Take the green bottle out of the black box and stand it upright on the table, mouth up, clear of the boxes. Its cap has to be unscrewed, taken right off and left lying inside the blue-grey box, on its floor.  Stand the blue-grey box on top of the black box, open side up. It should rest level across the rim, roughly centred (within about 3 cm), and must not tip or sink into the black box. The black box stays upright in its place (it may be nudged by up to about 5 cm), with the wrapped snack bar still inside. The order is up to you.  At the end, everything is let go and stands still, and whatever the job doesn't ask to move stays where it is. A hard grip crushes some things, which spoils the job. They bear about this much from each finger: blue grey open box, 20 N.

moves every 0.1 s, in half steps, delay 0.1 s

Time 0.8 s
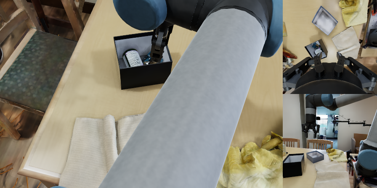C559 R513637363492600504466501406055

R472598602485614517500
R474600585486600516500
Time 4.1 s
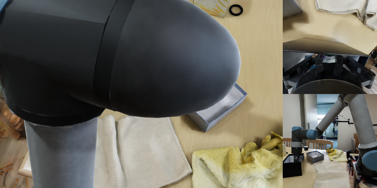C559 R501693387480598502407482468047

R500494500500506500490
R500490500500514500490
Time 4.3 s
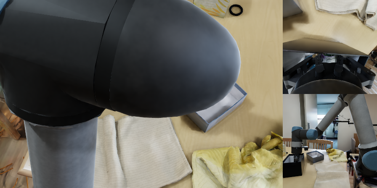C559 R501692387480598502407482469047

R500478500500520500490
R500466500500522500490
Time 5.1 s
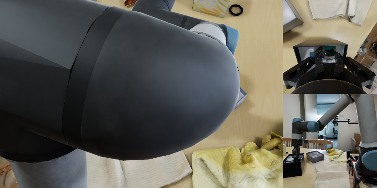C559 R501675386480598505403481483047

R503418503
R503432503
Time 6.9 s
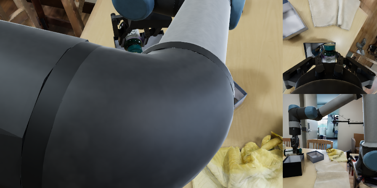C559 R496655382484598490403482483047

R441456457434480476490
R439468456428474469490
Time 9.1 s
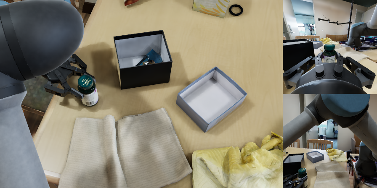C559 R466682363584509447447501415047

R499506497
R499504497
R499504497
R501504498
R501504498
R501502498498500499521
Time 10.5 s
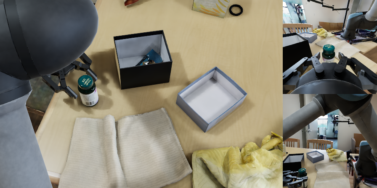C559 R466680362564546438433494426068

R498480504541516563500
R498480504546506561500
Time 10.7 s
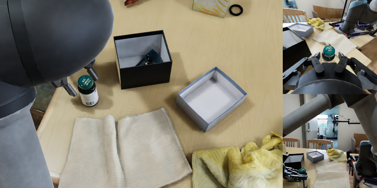C559 R466679362549565442431489429068

R498480504549502560500
R501480503553492558500
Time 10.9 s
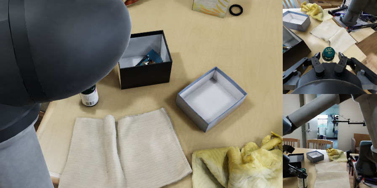C559 R465678363534581453432487428068

R503480503554490554500
R504482502554484545500
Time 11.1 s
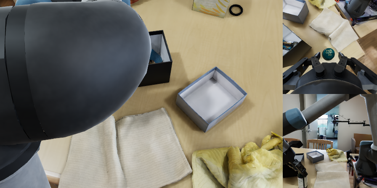C559 R465676363520593469437488423068

R504484502552484540500
R504488500542486528500
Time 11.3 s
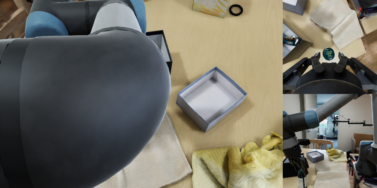C559 R466675363508599486442493419068

R506490501533490520500
R504494500516494508500
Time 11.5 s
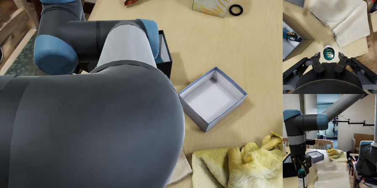C559 R466674363501600497445498416068

R502496501507498503500
hold
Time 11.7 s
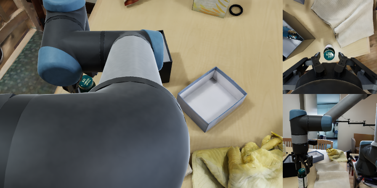C559 R466674363500600500446500416068

hold
hold
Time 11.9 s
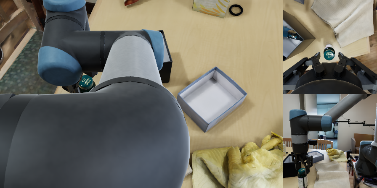C559 R466674363500600500446500416068

hold
R500498500500500500460
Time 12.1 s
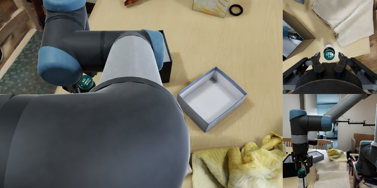C559 R466674363500600500446500416068

R500500500500500500460
R500500500500500500460
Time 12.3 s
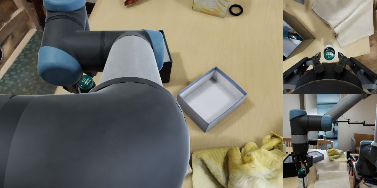C559 R466674363500600500446500416050

R500498500500500500460
R501502498500500500463
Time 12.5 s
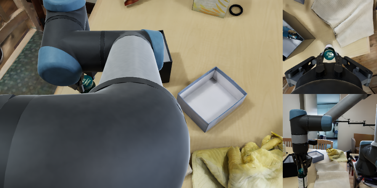C559 R466674363500600500446500416037

R500506500500500500463
R500506500500456500463
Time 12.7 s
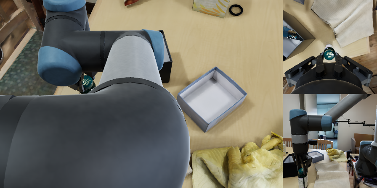C559 R466674363500600500446500416037

R500506500500414500490
R501504498498384499490
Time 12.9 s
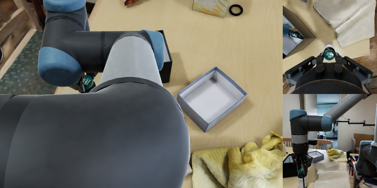C559 R466674363500600501468501405037

R501504498498386499490
R500506496498384499490
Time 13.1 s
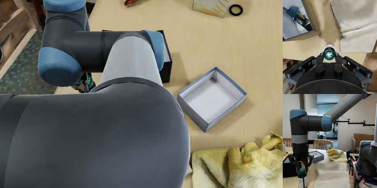C559 R466674363500600501495501400037

R499506497500384500490
R499506497500384500490
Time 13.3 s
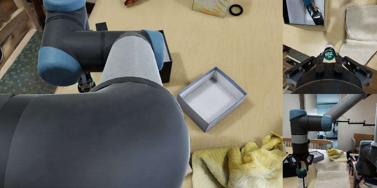C559 R466674363500600501540501409037

R500504496498384499490
R500492496498426499490
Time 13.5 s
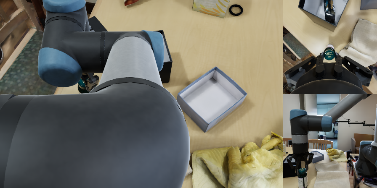C559 R466674363500600501564501423037

R500480496498470499490
R499470497
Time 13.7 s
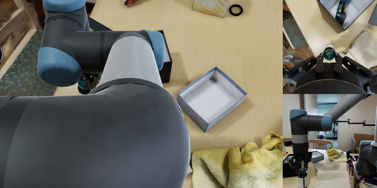C559 R466673363500600500580500439037

R500468500
R500478500
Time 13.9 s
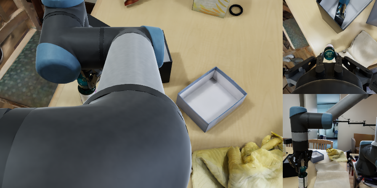C559 R466670363500600500579500439037

R500490500
hold
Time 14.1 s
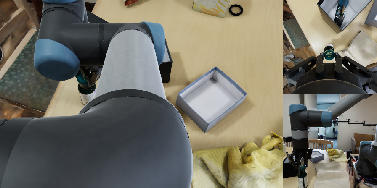C559 R466669363500600500579500439037

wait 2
R518498499500490500490
R538498500500482500490
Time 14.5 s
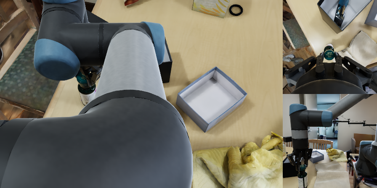C559 R467669363500600500580500440037

R570498497500468500490
R589500497500458500490
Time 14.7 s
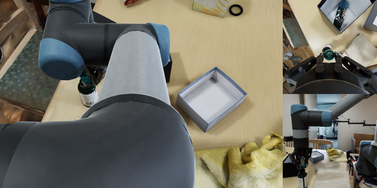C559 R472668363500600500585500447037

R614502496500446500490
R625506496500442500490
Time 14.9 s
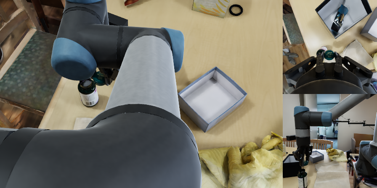C559 R482668363500600500592500462037

R632508495500440500490
R630510494500440500490
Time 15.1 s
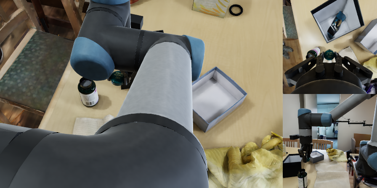C559 R494669362500600500598500480037

R630512494500438500490
R630512494500438500490
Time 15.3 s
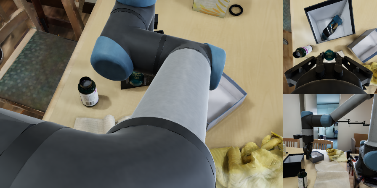C559 R506670362500600500600500500037

R630514494500438500490
R630516494499440502490
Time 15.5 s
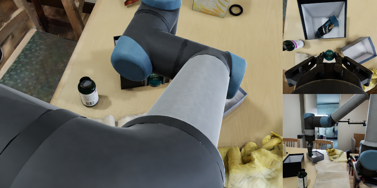C559 R515671361500600500599500515037

R631520497500442500490
R631522499500446500490
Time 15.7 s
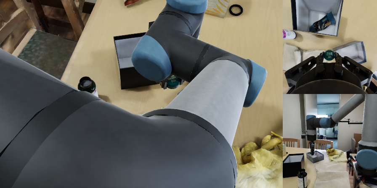C559 R530672361500600500593500538037

R620524498500456500490
R609524498500464500490
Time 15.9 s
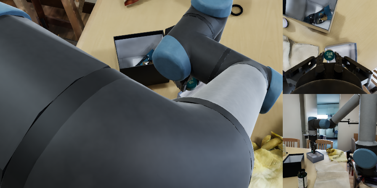C559 R542674360500600500585500552037

R582520499500478500490
R564518501500488500490
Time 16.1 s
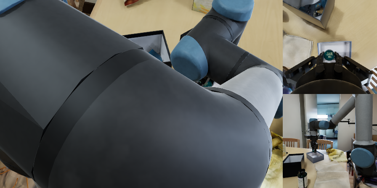C559 R549676360500600500582500558037

R532510502
R515506500
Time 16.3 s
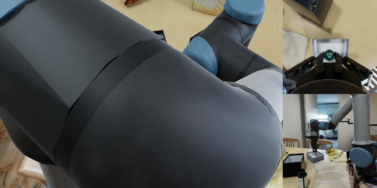C559 R554678360500600500580500560037

hold
hold
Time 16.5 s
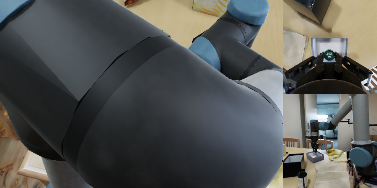C559 R554678360500600500580500560037

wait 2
R502518501
R500536500
R500562500
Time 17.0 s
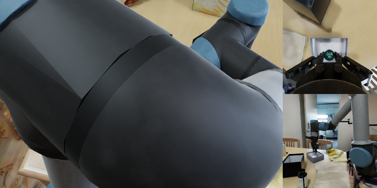C559 R555680360500600500580500560037

R498574499
R498574499
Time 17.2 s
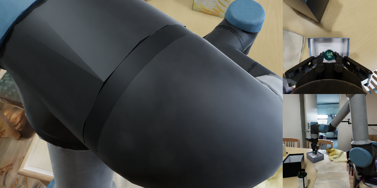C559 R555687360500600500580500560037

R497562497
R499542497
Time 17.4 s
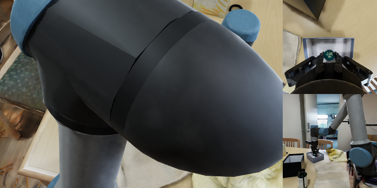C559 R555692360500600500580500560037

R497528497
R498512499500498500514
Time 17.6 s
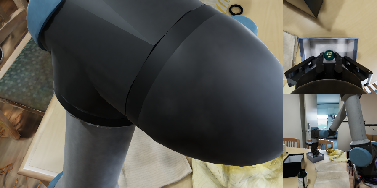C559 R555695360500600500580500560037

R496506498500498500510
R498490499499500502510
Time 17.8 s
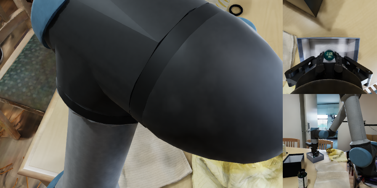C559 R555695360500600501579499561043

R496480498
R492454494500500500479
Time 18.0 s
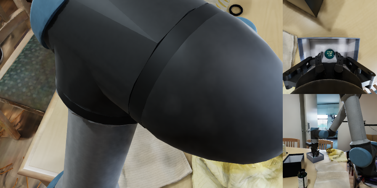C559 R555694360499600500580501560047

R485438489500500500479
R469430477501500498482
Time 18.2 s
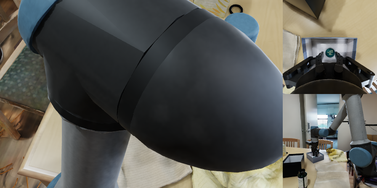C559 R554689359500600500580500561030

R454438466
R439460456502500496500
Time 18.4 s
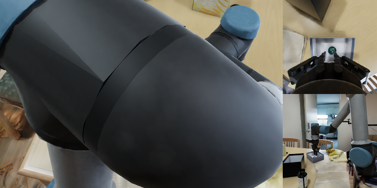C559 R550683356500600500580500560027

R434478452504500495500
R442496458504500495500
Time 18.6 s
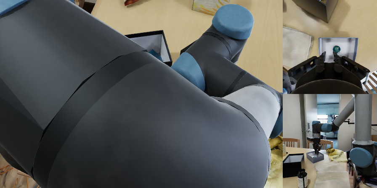C559 R544680352501600501580498560027

R456498466504500495500
R477500483
